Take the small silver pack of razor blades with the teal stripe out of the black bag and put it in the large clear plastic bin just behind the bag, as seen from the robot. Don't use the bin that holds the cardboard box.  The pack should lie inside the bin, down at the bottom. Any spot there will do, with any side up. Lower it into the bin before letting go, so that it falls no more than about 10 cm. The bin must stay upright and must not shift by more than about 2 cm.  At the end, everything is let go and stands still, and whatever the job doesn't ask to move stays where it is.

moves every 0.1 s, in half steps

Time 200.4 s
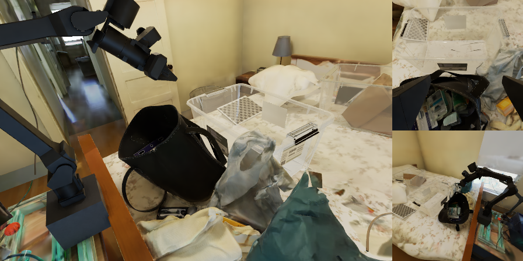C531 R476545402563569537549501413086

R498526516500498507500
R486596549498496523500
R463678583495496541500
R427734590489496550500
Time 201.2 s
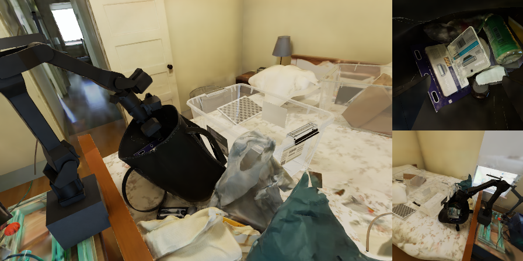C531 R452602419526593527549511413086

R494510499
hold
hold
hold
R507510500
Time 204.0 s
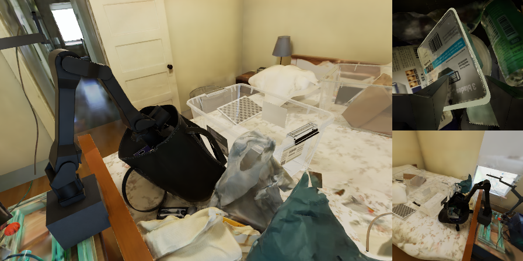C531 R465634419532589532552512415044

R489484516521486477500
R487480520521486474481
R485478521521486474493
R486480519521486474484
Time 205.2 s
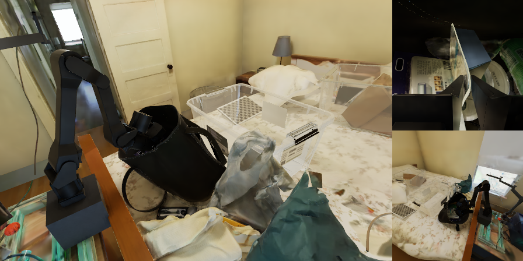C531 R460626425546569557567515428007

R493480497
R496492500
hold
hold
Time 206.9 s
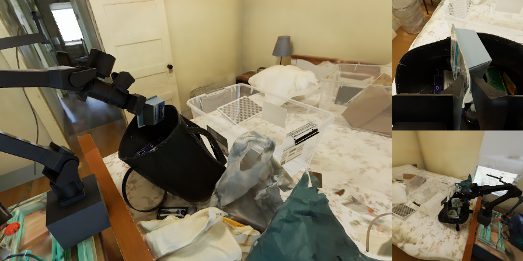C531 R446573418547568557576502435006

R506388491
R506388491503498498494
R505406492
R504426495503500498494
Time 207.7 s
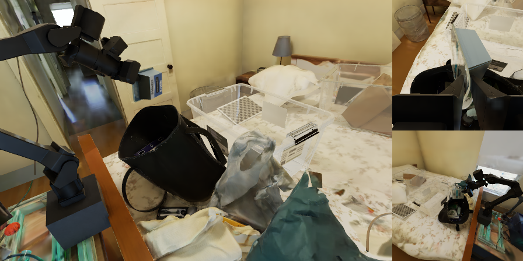C531 R448549416548565559576503435006

hold
R502500503
R510496508
R524492515498502501494
R537486524500504500494
R549486532500506500494
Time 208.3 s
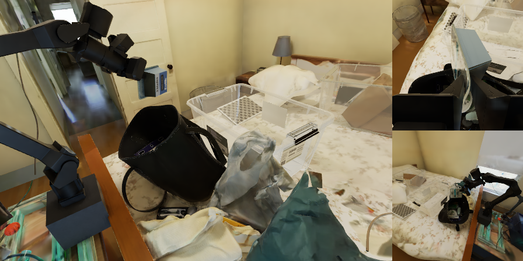C531 R453548420549566558575503434006

R563488538500508500494
R575492542498508501494
R587494546498510501494
R597502551498510501494
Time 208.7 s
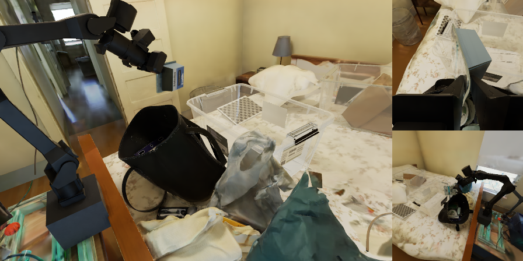C531 R469547429551567554571503429006

R607512552498510501494
R617522548498512501494
R625534546498512501494
R630548543498512501494
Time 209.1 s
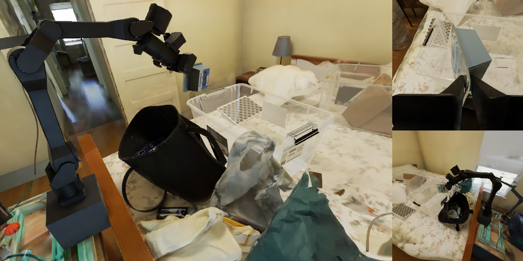C531 R493553438554568548565502424006

R632558539501512502494
R631572530499512503494
R628582522498512501494
R623590514498512501494
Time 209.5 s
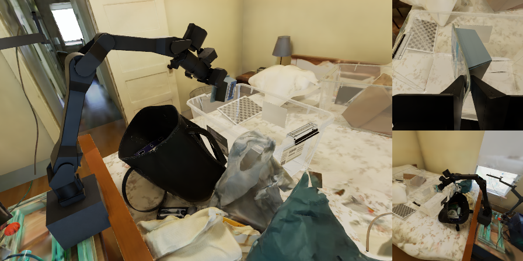C531 R518570443557570543558502419006

R616598506500512500494
R606600498500512500494
R596602493498510501494
R584600486499510503494
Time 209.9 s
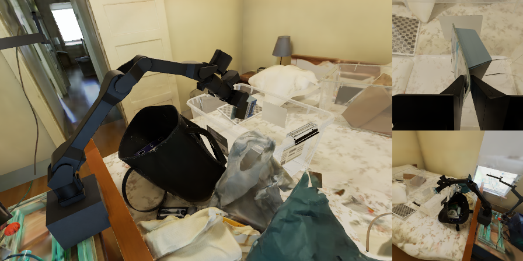C531 R539591443560571538552502414006

R574594481500510500494
R560584483500508500494
R549572483500506500494
R537560483500506500494
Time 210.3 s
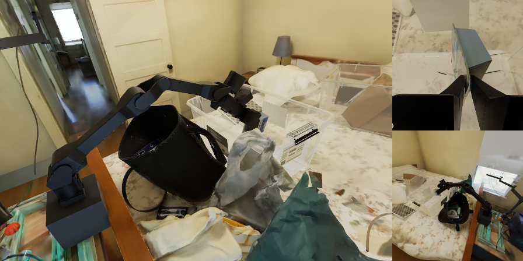C531 R550608438561572534547502412006

R526544485
R515524493
R506508498
hold
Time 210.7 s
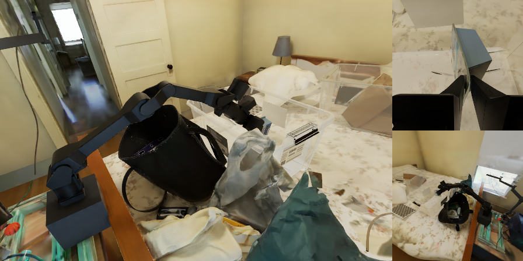C531 R552613437562571533545502411006

hold
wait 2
R488526496495500510494
R466574481487502528494
R457586478485500531494
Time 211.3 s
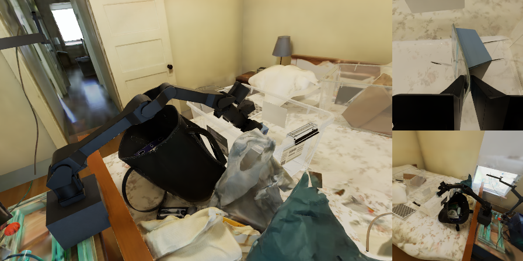C531 R548621435554579529545502411006

R474552486490500518494
R492514495
R503494501
hold
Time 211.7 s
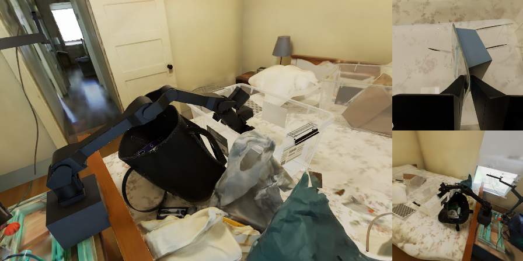C531 R546625434550582527545502411006

hold
hold
R500500500500500500514
R500500500500500500513
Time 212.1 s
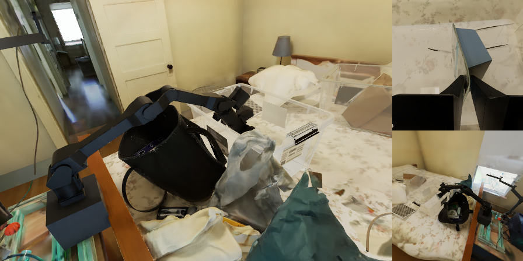C531 R546625434550582527545502411014

R500500500500500500512
hold
hold
hold
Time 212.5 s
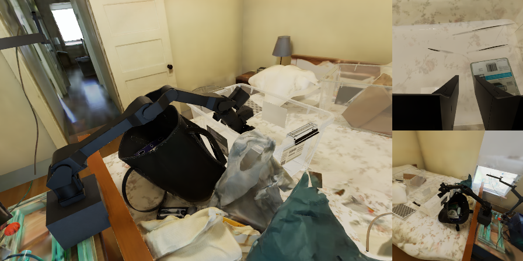C531 R546625434550582527545502411017

hold
R500476500502500496540
R501454502505500492540
R500418500509500485529
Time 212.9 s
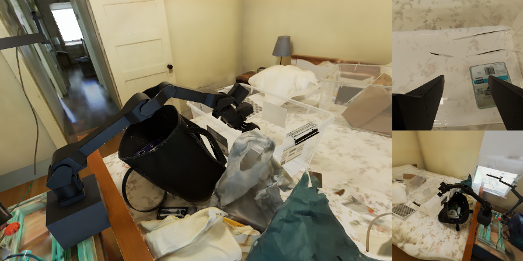C531 R546618434553580529545502411057

R499394498510500479507
R486386493508500483500
R474388486505500490500
R460394478
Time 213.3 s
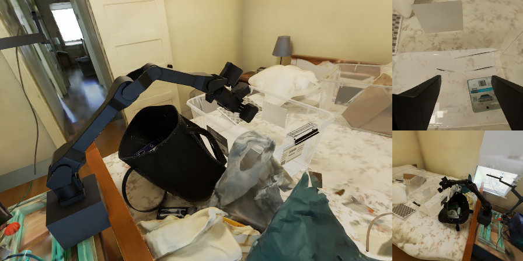C531 R543595433561572533545502411060

R449400473
R455418474
R462436482
R480468491
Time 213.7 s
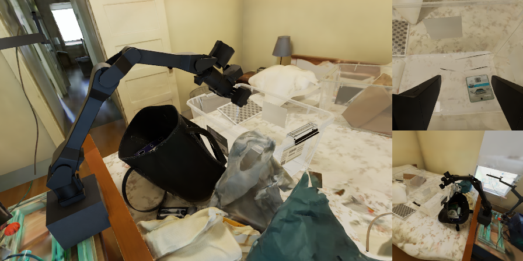C531 R536579429561572533545502411060

R492494495
hold
hold
hold
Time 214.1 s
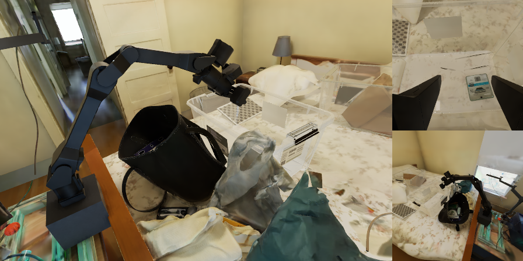C531 R535579428561572533545502411060

hold
hold
hold
hold
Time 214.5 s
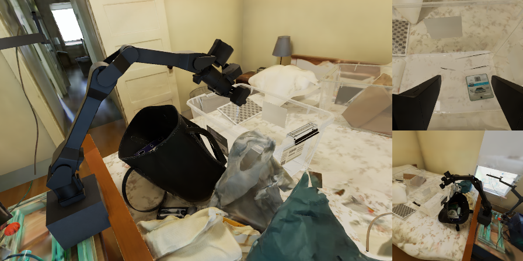C531 R535579428561572533545502411060

hold
hold
hold
hold
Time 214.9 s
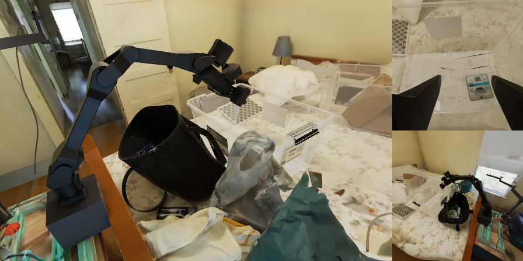C531 R535579428561572533545502411060

hold
hold
hold
hold
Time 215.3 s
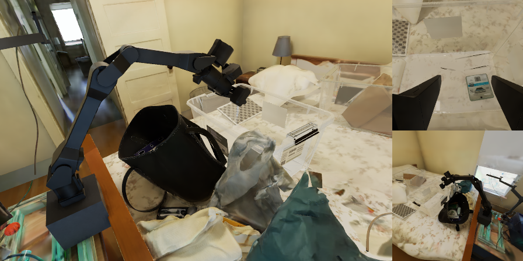C531 R535579428561572533545502411060

done
